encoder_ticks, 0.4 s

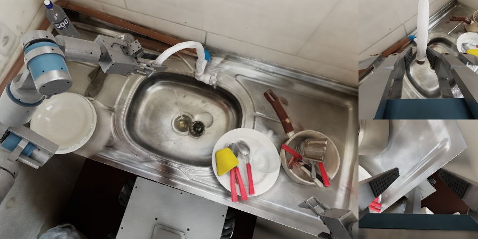R joints 138 -103 -59 -115 -54 141 -18, 339 -403 60, 1 0 -100, -68 -73 -1, 93. L joints -143 -79 123 -99 -44 94 -5, 637 183 223, 45 -45 -77, -70 -72 1, 33. Camera 307 18 912, 25 8 -96, 30 -96 0
3619,876,1376,741,1430,3658,1842,93,421,1155,3450,925,1550,3118,1993,33

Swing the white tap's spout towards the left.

3622,880,1378,743,1430,3658,1839,93,380,1167,3410,1053,1462,3084,2164,33
